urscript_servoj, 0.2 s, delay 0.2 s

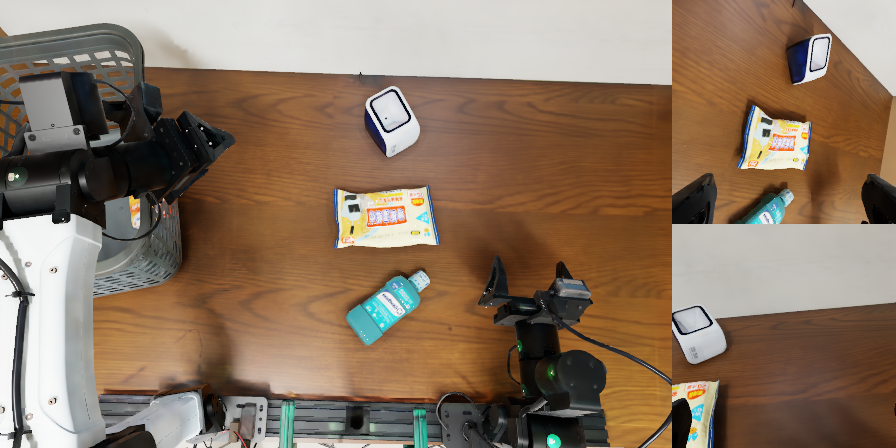R joints -5 1 0 -4 -1 3, 243 -265 188, 99 -6 -9, -6 -100 -3, 97. L joints 11 82 87 -61 37 -28, 350 213 324, 56 -50 -66, 21 -69 70, 68. Camera 69 44 819, 35 0 -94, 3 -100 1
servoj([-0.0912, 0.0223, 0.0036, -0.0742, -0.0216, 0.0453]) # right
rq_move(0) # right
servoj([0.1846, 1.4309, 1.5240, -1.0724, 0.6471, -0.4867]) # left
rq_move(75) # left

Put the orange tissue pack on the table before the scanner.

servoj([0.3927, 1.6252, 1.9440, -1.3969, 0.5956, -0.1898]) # left
rq_move(54) # left
